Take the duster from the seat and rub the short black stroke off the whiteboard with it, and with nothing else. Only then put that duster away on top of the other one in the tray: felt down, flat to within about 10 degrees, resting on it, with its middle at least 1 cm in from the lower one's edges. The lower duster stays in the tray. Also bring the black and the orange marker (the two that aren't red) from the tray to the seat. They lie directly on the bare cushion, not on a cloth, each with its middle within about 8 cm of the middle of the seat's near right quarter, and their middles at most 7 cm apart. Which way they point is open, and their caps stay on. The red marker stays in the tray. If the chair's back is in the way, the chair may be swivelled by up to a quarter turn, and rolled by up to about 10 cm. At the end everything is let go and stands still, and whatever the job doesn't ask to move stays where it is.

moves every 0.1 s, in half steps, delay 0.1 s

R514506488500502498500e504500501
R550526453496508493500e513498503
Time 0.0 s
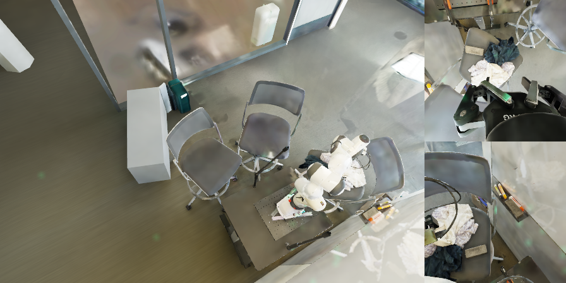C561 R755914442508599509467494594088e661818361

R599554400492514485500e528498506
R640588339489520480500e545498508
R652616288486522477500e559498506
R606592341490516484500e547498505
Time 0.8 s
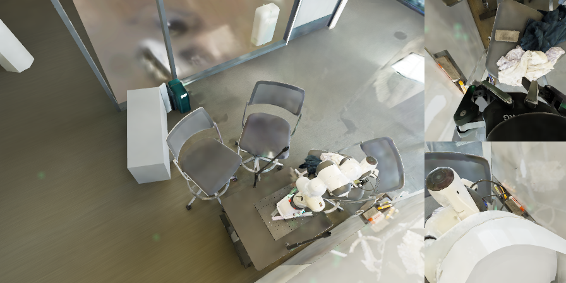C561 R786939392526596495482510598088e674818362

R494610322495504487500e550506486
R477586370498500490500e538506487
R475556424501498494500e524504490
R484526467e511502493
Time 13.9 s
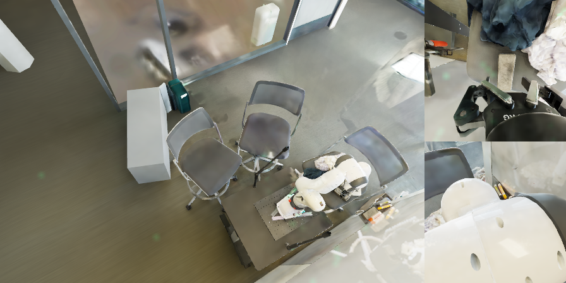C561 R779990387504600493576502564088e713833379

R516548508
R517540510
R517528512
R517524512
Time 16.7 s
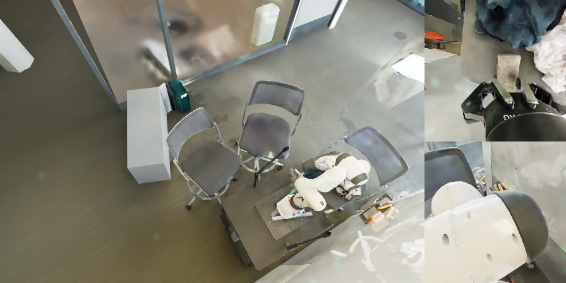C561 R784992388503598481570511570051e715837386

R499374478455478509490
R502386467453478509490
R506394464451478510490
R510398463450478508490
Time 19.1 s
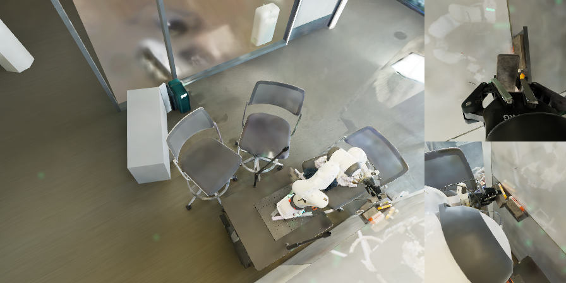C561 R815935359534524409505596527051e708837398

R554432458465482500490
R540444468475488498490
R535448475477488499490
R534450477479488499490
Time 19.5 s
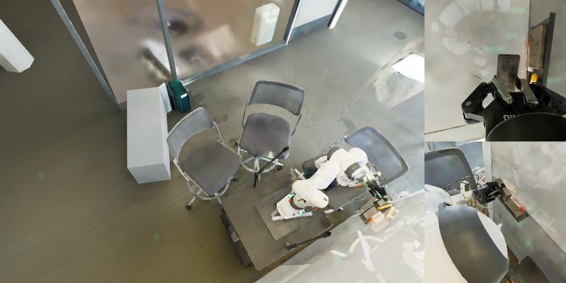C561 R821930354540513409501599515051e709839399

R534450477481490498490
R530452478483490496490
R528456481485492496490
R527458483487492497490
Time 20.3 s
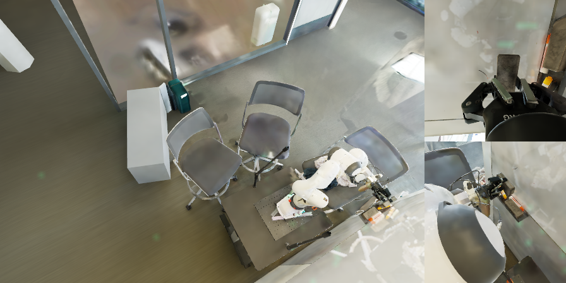C561 R826926350545504411498600503051e711840400

R517468492495494495490
R513472495497496495490
R513472495497496495490
R513472495497496495490
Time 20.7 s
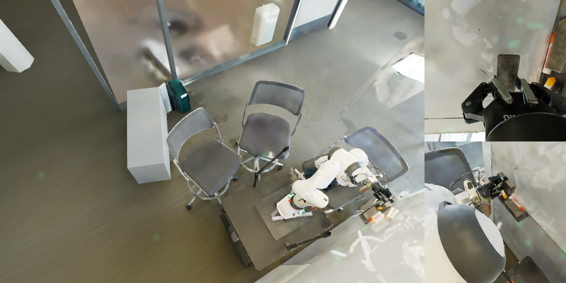C561 R827926350546503411497600502051e711840400

R511472495497496495490
R509474496499496494490
R503482497
R498488500
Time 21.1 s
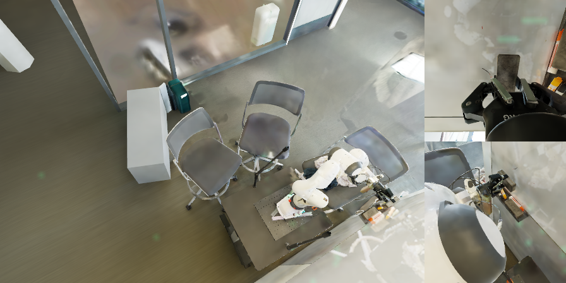C561 R829923349547500412499600500051e711840399

R495494503
R493496504
R492498502
R492500500
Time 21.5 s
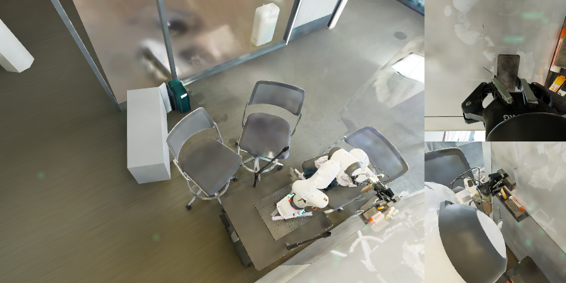C561 R829922350548500412500600500051e711840399

R491502498
R493502498
R495502497
hold
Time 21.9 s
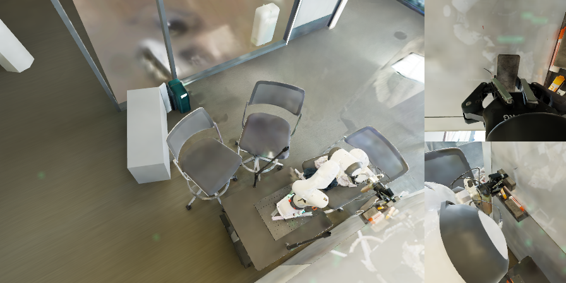C561 R828922349548501412500600501051e710839399

hold
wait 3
R501494498
R502490493
R503486489
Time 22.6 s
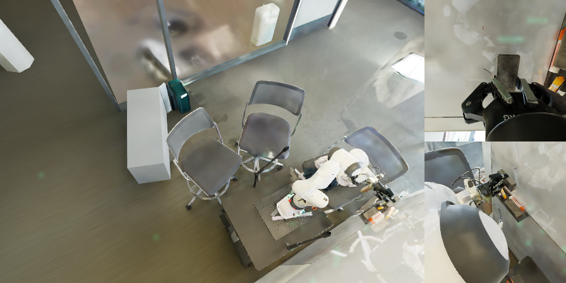C561 R828922349548501412500600501051e710839398

R503484487
R503484487
R503486489
R503486489
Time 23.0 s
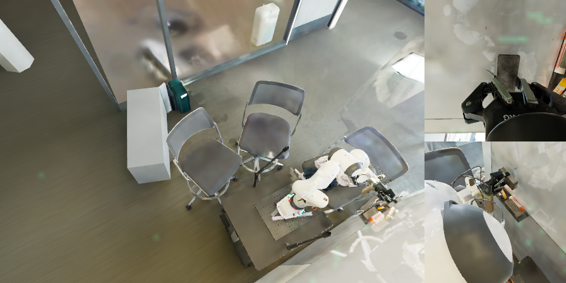C561 R829919347547500412501600501051e710838397

R503488489
R503488487
R503490489
R505492488499500506490
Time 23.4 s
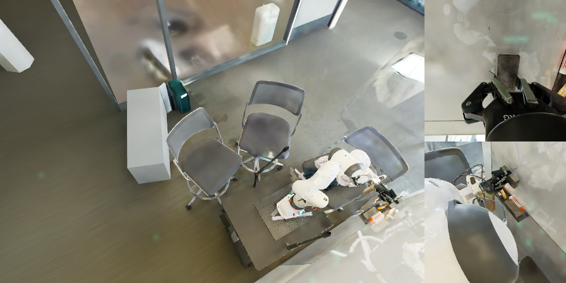C561 R829917345547499412502600500051e709837396

R507494486499500506490
R511496485499500506490
R512498483501500506490
R514498482501500506490
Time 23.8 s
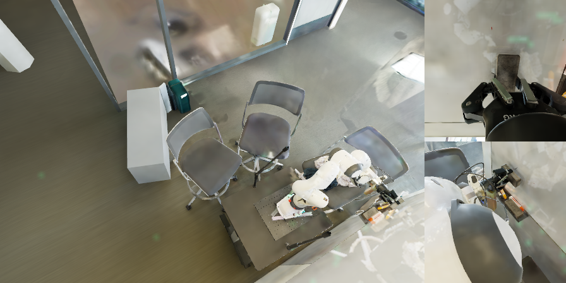C561 R829915344547499412502600500051e709836395

R513500485501500506490
R515500484501500506490
R517502484501500506490
R519502483501500506490
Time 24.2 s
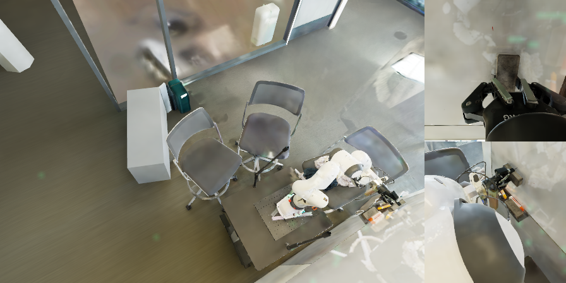C561 R830915341547499412502600500051e709836395

R519502485501500506490
R521502485501498506490
R523502484501498506490
R522502482
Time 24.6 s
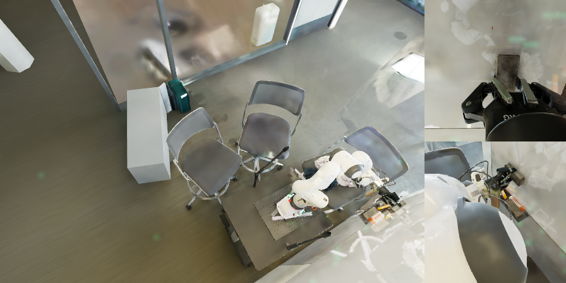C561 R830915340547499412502600500051e709836394

R500500500500500500490
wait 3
R503490495
R504480493
R504436493
R504394491
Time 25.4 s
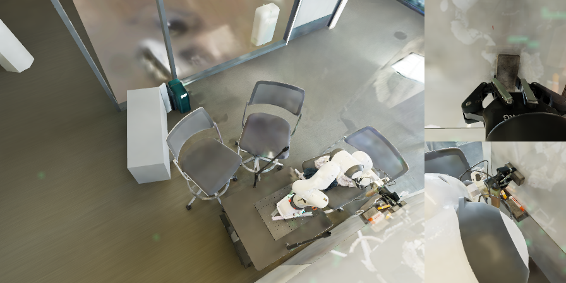C561 R831914340548499412502600501051e708835393

R500432490
R497488488
R495546487
R497554488495502503490
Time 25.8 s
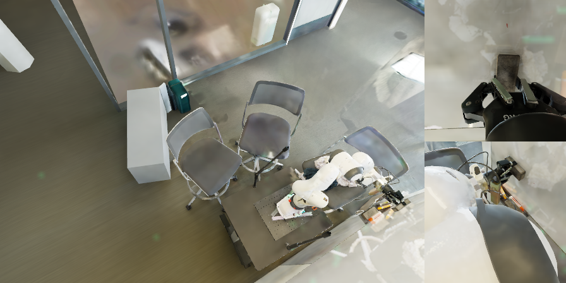C561 R830907340548501412503600502051e706832390

R502500491
R509440494
R511460495
R509498496
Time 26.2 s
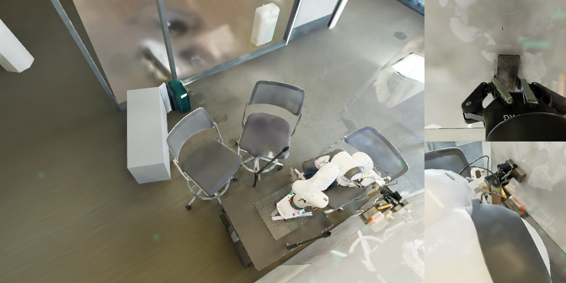C561 R830907340548500412503600501051e706832390

R507544494
R507548494
R502566510
R502570524
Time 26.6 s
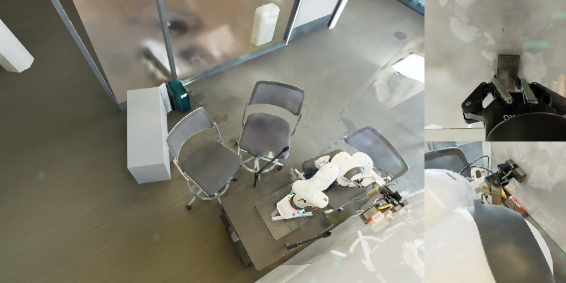C561 R829910339548499413502600500051e706833391

R500562525
R499556529
R496548528
R496540526500506500490
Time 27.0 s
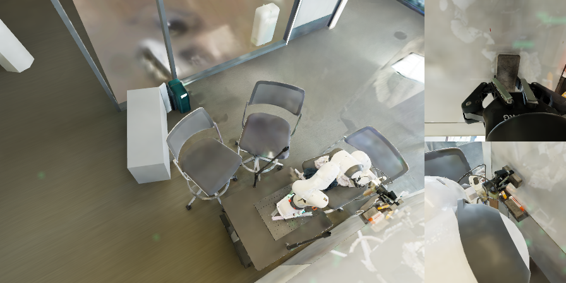C561 R828918344550500413501600500051e708836395

R496534526500506498490
R497528521498506499490
R498522519498506499490
R500520516498508499490
